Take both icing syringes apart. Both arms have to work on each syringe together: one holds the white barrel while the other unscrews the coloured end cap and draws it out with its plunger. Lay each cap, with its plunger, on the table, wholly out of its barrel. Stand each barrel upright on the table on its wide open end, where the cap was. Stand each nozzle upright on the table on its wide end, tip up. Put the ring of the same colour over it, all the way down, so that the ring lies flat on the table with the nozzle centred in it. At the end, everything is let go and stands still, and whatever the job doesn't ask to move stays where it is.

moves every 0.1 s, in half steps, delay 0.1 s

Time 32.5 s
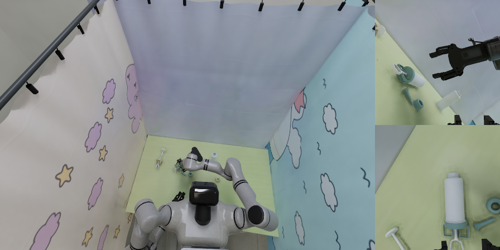C557 R477801361478594527549535420057e546720323 L480794313552507585551418475040e431738230

R564564561e528504506
R554554561
R541550547
R528548535
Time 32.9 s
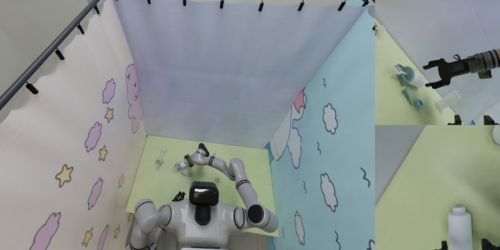C557 R490813374479594527549534420057e550722323 L480794313552507585551418475040e431738230

R511540522
R502534515
R494522507
R493516502
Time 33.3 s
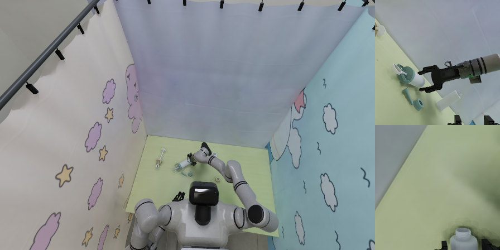C557 R493821379479594527548534419057e546724321 L480794313552507585551418475040e431738230

R493508502
R494502498
R496498499
hold
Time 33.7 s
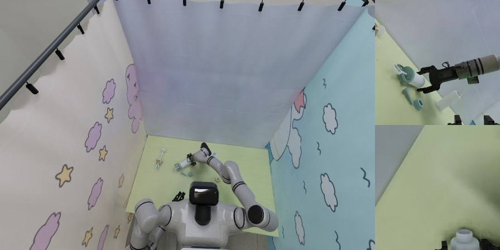C557 R492823379478594527548534420057e543724320 L480794313552507585551418475040e431738230

hold
hold
R500502500500500500472
R500502500500500500472
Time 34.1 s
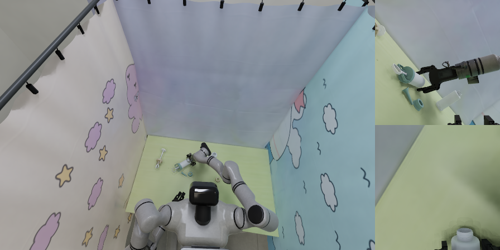C557 R493823379478594527548534420051e543724320 L480794313552507585551418475040e431738230

R498500499500500500483
R496500499500498500488
R498500499500500500488
R500500500500500500488
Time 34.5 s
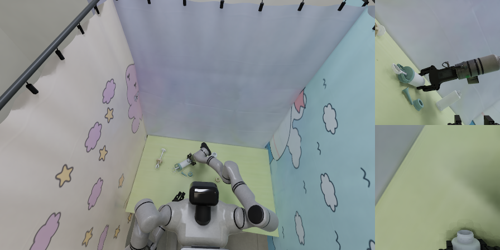C557 R493823379478594527549534420042e543724320 L480794313552507585551418475040e431738230

R500482500 L500500523
R502464501 L500500546
R509448507503498503490 L502500575503500503500
R515442506506494508490 L503502594503502505500
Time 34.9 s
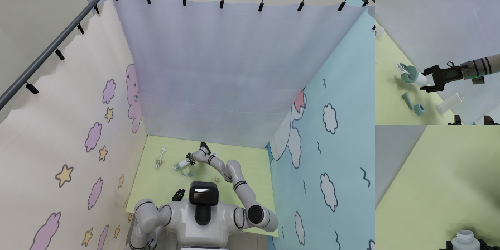C557 R491818378477594527549535420042e547723322 L480795320552507585552418475040e430739232

R520458510508492508490 L504498582503502503500
R524476511508492508490 L504500561503500503500
R521476506512486516490 L503502534
R525468507519482522490e606510486 L501498517
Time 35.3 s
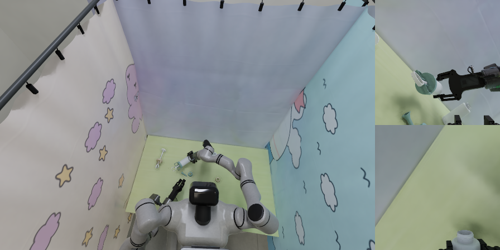C557 R492809379467590530552544427042e563724323 L480795335552506585554420473040e428743238

R541468509525478528490e624516466 L498500506
R545464509530474535490
R547472509526480532490
R540478507522486527490
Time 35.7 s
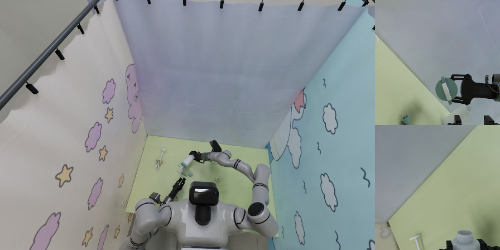C557 R498801379442573536554568450042e584728316 L480795336552506585554420473040e428744239

R526480505517492521490
R522488504512496518490
R514492502509496513490
R509496498503498511490
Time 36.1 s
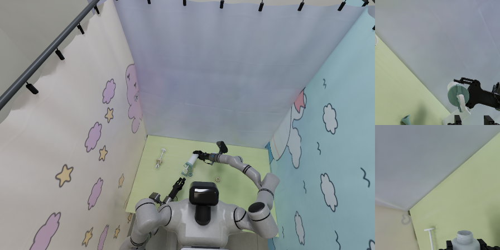C557 R503798380430559540548581465042e592733307 L480795336552506585554420473040e428744239

R502498499
hold
hold
hold
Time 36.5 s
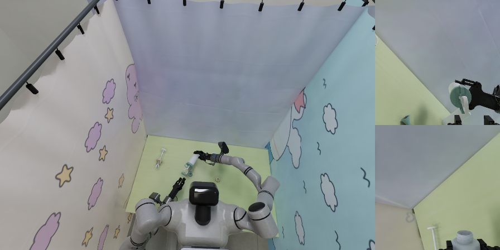C557 R503797380427556540545583466042e592736304 L480795336552506585554420473040e428744239

hold
L509498521495500495487
L517496544491498487487
L528494562493498488491
L537496568494498490500
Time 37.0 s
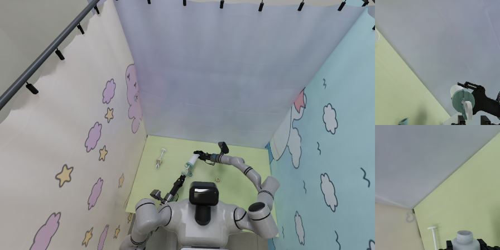C557 R503797380427556540545583466042e592736304 L482795342551507585549416477028e428746242

L535496562497500495500
L532500548
L524502534
L518502524
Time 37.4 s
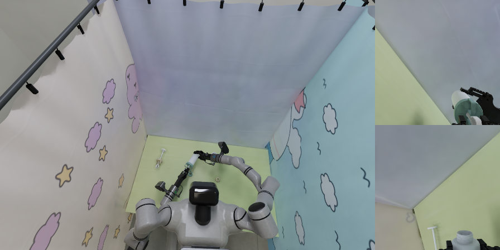C557 R503797380427556540545583466042e592736304 L488795354551507585547414479027e431750248

L507500512
L503498503
hold
hold
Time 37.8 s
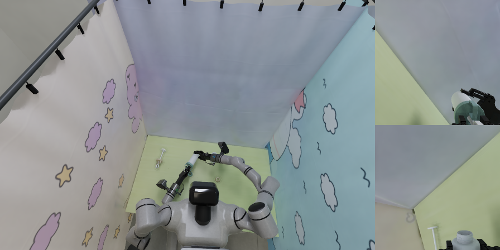C557 R503797380427556540545583466042e592736304 L490794356552507585547414479027e432751250

hold
L500502500500500500474
L500502500500500500474
L500500500500500500486
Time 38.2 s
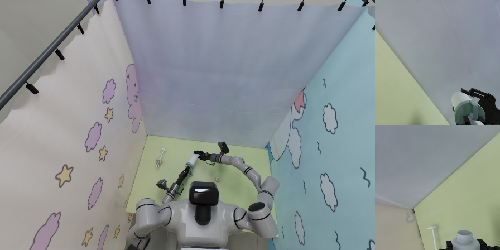C557 R503797380427556540545583466042e592736304 L490795356552507585547414479011e432751250

L500500500500500500494
L500500500500500500494
L500500500500500500494
L500500500487498480494
L500500500476496458494
L500500500462494435494
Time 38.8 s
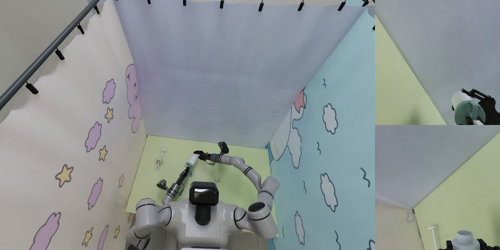C557 R503797380427556540545583466042e592736304 L490795356551507586537408486007e431751251

L500500500450494418494
L498500499449494415494
L498500499450494418494
L498500499449494415494
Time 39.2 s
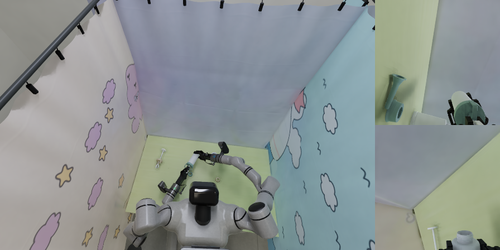C557 R504797380427556540545583466042e592736304 L490795356551507586477405522007e426750254

L498500499449494415494
L496500499449494415494
L495500496449494415494
L473498461465496440494
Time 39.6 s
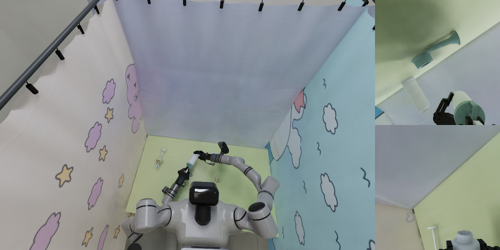C557 R503797380427556540545583466042e592736304 L490794356551507585425455549007e421749258

L454494427479498465494
L439494404488498484494
L433496398
L446498418
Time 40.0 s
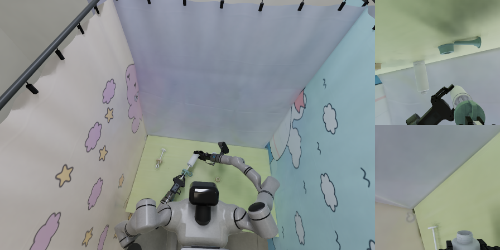C557 R503797380427556540545583466042e592736304 L481793341552506585416482552007e415744253

L460500441
L481500470
L495502488
L501498496
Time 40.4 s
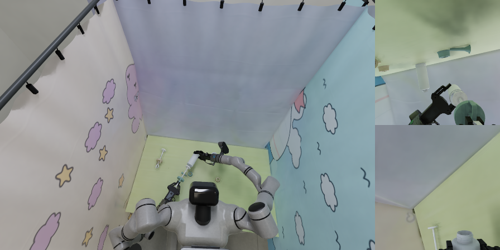C557 R503797380427556540545583466042e592736304 L475793331551507586416482552007e412739247

hold
hold
hold
hold
hold
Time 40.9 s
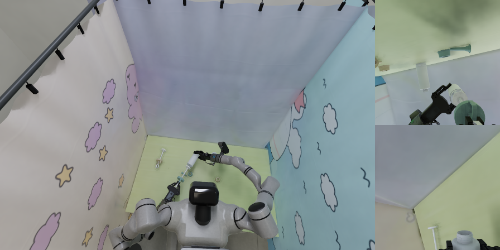C557 R503797380427556540545583466042e593736303 L475793331552507585417482552007e412739247

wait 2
R521500491512504495490 L493502510507500512494
R540502484524506490490 L485502523514500525494
R565508477534508482490 L484504535519500536494
R576504473539512480490 L486506542521502543494
R588504466544512475490 L488508549522502548494
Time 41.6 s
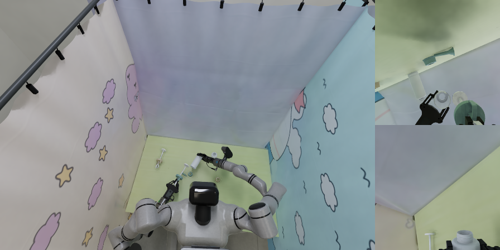C557 R511797377434553554550584479042e599737292 L472793336550509586423459549007e412739247

R595506464546514469490 L491508554525502551494
R602506456544518469490 L495510557527504553494
R605502450545520467490 L494510560526504557494
R610500450541522464490 L494510560526504557494
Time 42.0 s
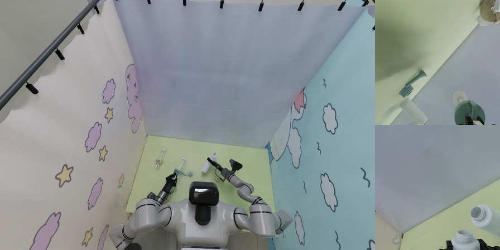C557 R531797369452543576568573502042e598744263 L469796347547512587448424539007e413741250

R607496451539522465490 L496510559526504555494
R609496451535524462490 L498512560524504555494
R609498451534524460490 L498510560524504556494
R607496451532526461490 L498510560524506556494
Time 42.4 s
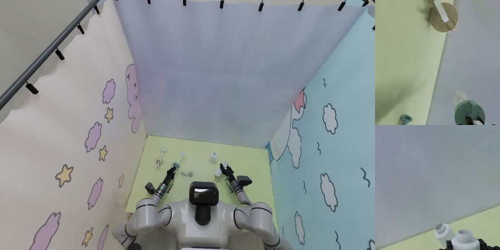C557 R554796359475528593587549508042e587744239 L467798359544515589488403523007e416745253

R607494451530528459490 L498512560524506556494
R600496455528530458490 L498512560524508556494
R592500459526532458490 L500512558522508556494
R571504468522528465490 L498510551520506549494e525518528
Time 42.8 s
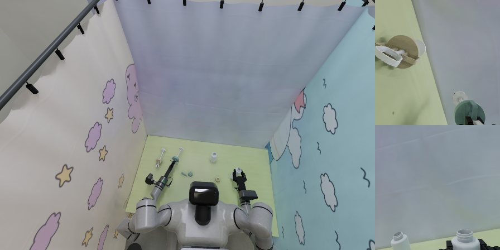C557 R577796349502511599599517496042e574745234 L465801371541518589532405505007e420749259

R554506478519526470490e478532550 L502510544517506542494
R525514492511514482490e500526552 L504514532513506535494
R505524504505504497490 L505510526509504527494
R498520506 L503508519507502519494
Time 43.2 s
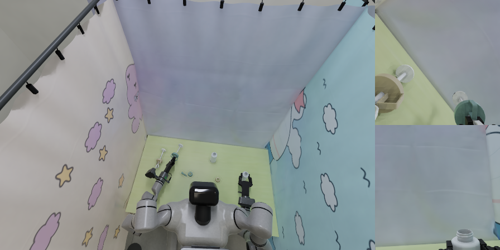C557 R587800344517501599599500483042e569750242 L464804379538520590559419493007e424752264

R498512506 L502504515505502512494
R499504504 L501522519508504523494
R501500502e518500509 L499540525511506534494
Re521500506 L508542517507504519494
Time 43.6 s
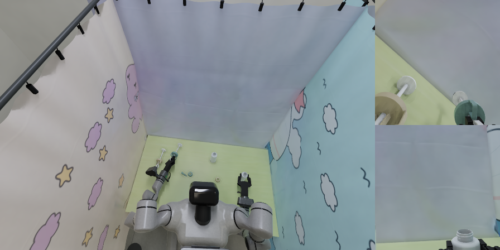C557 R586803345517500599599500483042e569753247 L463809382537522590572431488007e427753268

R506500500 L512532510
L509524505
L509512505
L507504506
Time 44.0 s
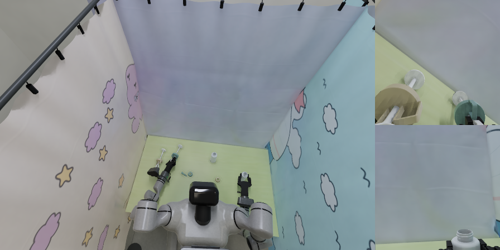C557 R586803345517499599599500483042e571752248 L463816383537522590575435485007e431755275

L505498505
L501496504
hold
hold
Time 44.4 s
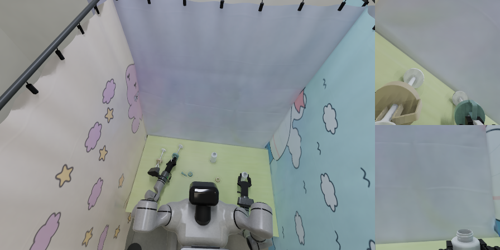C557 R586803345517500598598500483042e571752248 L464816383537522590575435485007e432755277

hold
R500500500500500500522 L501498502500500500534
R500500500500500500522 L502498501500500500534
R500500500500500500516 L500500500500500500526
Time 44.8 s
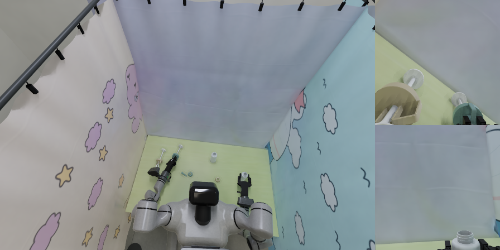C557 R586803345517499598598500483053e571752248 L464816384537522590574435485023e432755277

L499504498500500500508
hold
L501496502
hold
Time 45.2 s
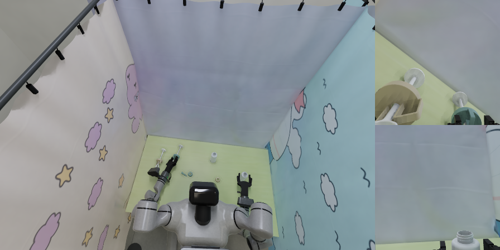C557 R586803345517499598598500483062e571752248 L464816383537522590574435485040e432755277

hold
hold
hold
hold
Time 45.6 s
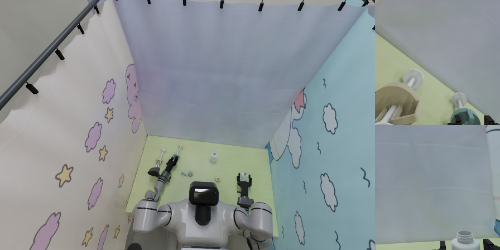C557 R586803345517499598598500483062e571752247 L464816384537521590574435485040e432755276

hold
R496500476 L493496481
R493500452 L484492460
R482506431492496508500 L474474443
R471506424485492517500 L469450439
R466514435472488525500 L473446455
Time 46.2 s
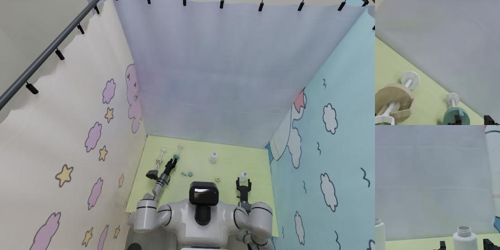C557 R583802336515503599599504485062e572749240 L462810376538520590573434484040e428753266

R459518453464484533500 L478452473
R458518465462484531500e550428433 L493462490
R461522475463488527500 L493480496
R453520483460488532500 L497492497
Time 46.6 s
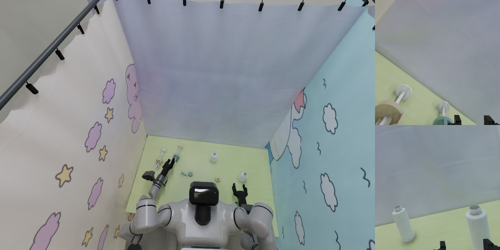C557 R573805328501527596597524493062e579735224 L459800372537521591574435485040e422749255

R442520484452488537500
R440520485451490536500 L499504496
R441522488449492534500 L501504498
R443518490450496530500
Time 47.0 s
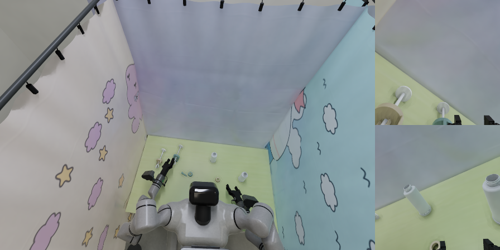C557 R561808326483555582588546488062e586728220 L459799372537521591574435485040e422749255

R442514492455498527500
R440512494453500528500e490556543
R438510497451500526500e514568575
R435504501450498521500
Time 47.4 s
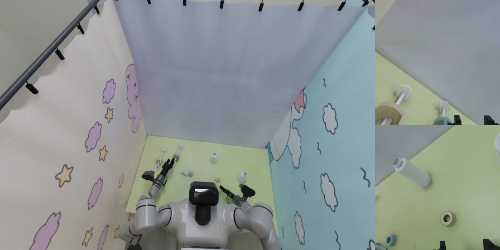C557 R549812324468576557577556469062e584735227 L459799372537521590574435485040e422749255

R432502498447498520500
R426494498445500520500
R424492496445500518500
R424490496444500514500e511520663
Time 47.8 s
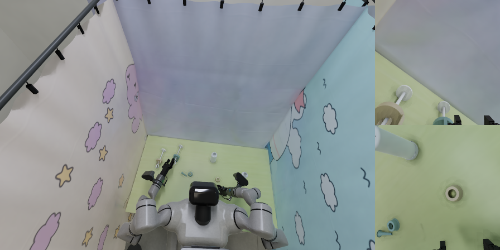C557 R536813322456587523567549444062e587748253 L459799372537521590574435485040e422749255

R427490494443500511500e501502660
R435492496446498508500
R433492494443500505500
R439494495447500504500
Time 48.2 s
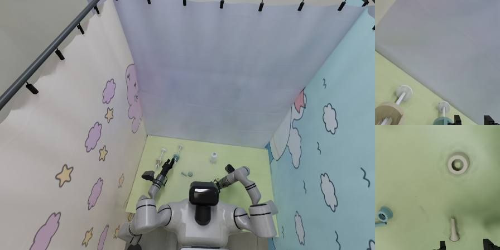C557 R522813319450586486563524426062e585749283 L459799372537521590574435485040e422749255

R451496499456500502500e461462603
R468498497469500500500e475466574
R482498505482500499500
R493500502492498500500
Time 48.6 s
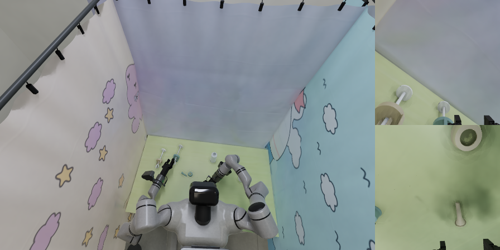C557 R514813318450577462562502422062e578744302 L459799372537521590574435485040e422749255

R494498500
R496498499
hold
hold
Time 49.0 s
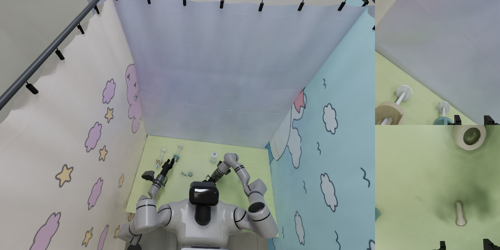C557 R514813319450577460563500422062e576743305 L459799372537521590574435485040e422749255

R505520505500502500464
R511540511500502500464
R512548510499500498476
R506546508501500498494
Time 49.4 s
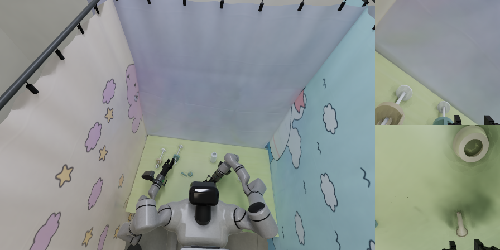C557 R515819320450577460563500422030e575742305 L459799372537521590574435485040e422749255

R500534506
R499524502
R498512501
Re502494507
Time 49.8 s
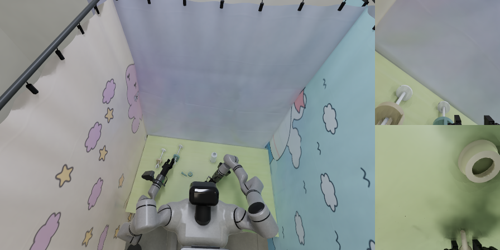C557 R516825320450577460562500422027e572742307 L459799372537521590574435485040e422749255

Re504494507
hold
hold
hold
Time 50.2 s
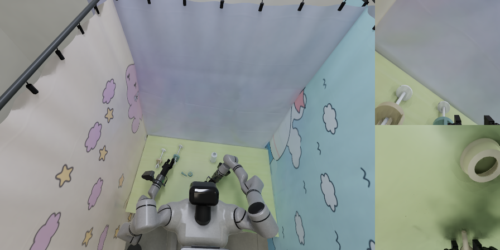C557 R515825320450577460563500422027e573741308 L459799372537521590574435485040e422749255

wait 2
R500500500500500500474
R500500500500500500474
R500500500500500500487
R500500500500500500494
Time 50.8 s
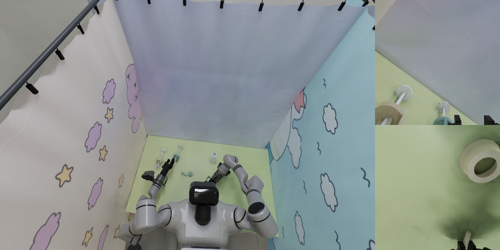C557 R516825320450577460563500422008e573741308 L459799372537521590574435485040e422749255

R500500500500500500494
R500500500500500500494
R500478500
R500456500
R504458514525486513494
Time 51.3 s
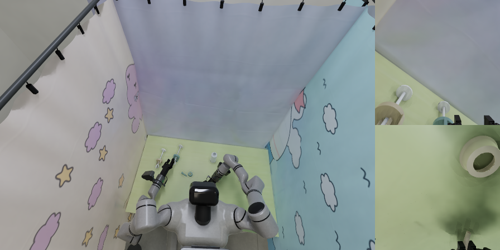C557 R515822321450577460562500422008e575741306 L459799372537521590574435485040e422749255

R507468527551474527494
R516486533561472527494
R516498538564472522494
R513502541566472516494
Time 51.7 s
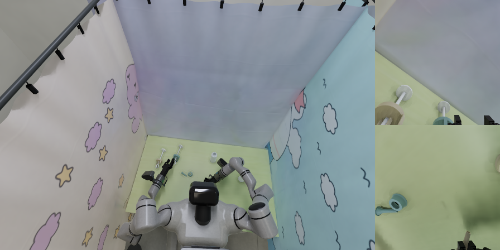C557 R516816327442579479573538443008e585744297 L459799372537521590574435485040e422749255

R513502543569472515494e541508437
R515504544568472511494e535506435
R515504544569474507494
R510502544570474501494
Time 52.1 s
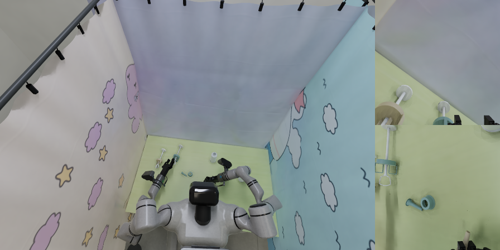C557 R518816337436576506576565490008e592747283 L459799372537521590574435485040e422749255

R513504543569476497494
R512502545571476493494
R509502544570478488494
R505500541568482486494
